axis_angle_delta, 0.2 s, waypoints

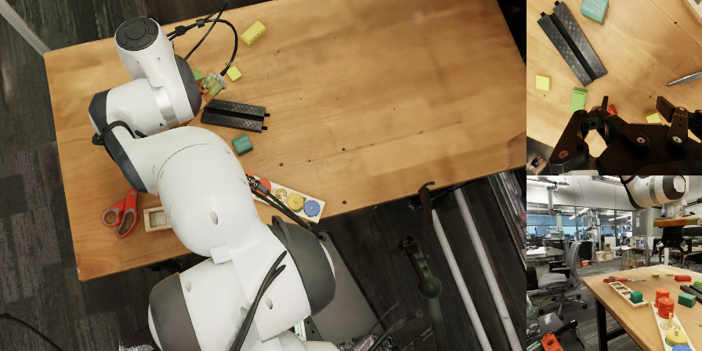R 578 -44 100, 0 -1 -100, -39 92 -1, 73. Camera 119 -40 1118, 23 -11 -97, -44 -90 0

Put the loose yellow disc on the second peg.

position: 9.9 4.2 0.0; rotation: 0.08 -0.01 -1.00 6.6; gripper: 7.2
